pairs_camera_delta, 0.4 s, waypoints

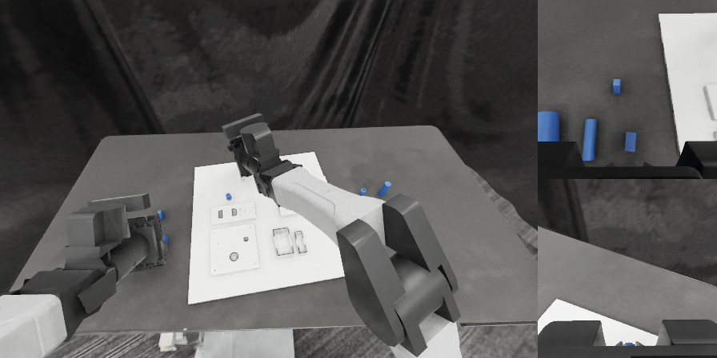R -74 -50 656, -44 -37 82, 87 -41 29, 12. L -255 164 519, -8 -8 99, 99 -12 7, 31. Camera 544, -2 -61 -79

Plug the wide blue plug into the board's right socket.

R: position x=+3 y=+0 z=+4 rotation rx=+0.6 ry=+0.3 rz=+1.0 grip=-12 | L: position x=-1 y=-14 z=+20 rotation rx=+2.6 ry=+2.9 rz=+3.6 grip=+1
